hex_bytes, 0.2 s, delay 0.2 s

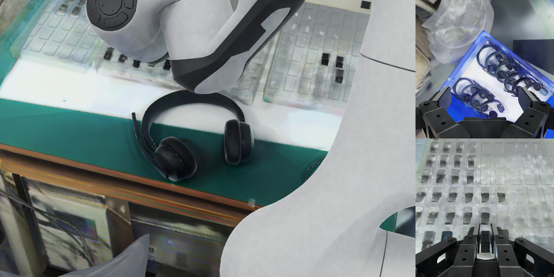R -66 813 891, 16 79 59, 96 1 -27, 13. L -461 562 319, -1 100 2, 50 2 -87, 85. Camera 874, 0 76 65, 100 0 0

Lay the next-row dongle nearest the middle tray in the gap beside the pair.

7F07FD81C800800800FFF800800800800800800004
